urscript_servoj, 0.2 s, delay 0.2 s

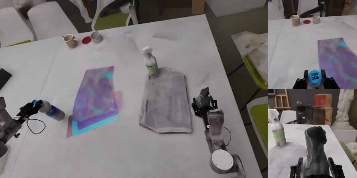R joints -27 35 6 -108 30 -4 -4, 471 -352 146, 99 5 -9, 5 -100 0, 61. L joints -57 99 80 -113 -88 1 7, 492 436 233, 91 -12 -40, -12 -99 1, 29. Camera 127 -216 853, 51 21 -83, 2 -97 -23
servoj([-0.4723, 0.6075, 0.1064, -1.8927, 0.5298, -0.0779, -0.0725]) # right
rq_move(35) # right
servoj([-0.9984, 1.7363, 1.3986, -1.9730, -1.5335, 0.0207, 0.1213]) # left
rq_move(150) # left

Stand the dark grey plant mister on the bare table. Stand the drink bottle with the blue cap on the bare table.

servoj([-0.6797, 0.5835, 0.2335, -1.9563, 0.5480, -0.1685, -0.0245]) # right
rq_move(182) # right
servoj([-0.8210, 1.9337, 1.3707, -1.9809, -1.5522, -0.1397, -0.0567]) # left
rq_move(255) # left
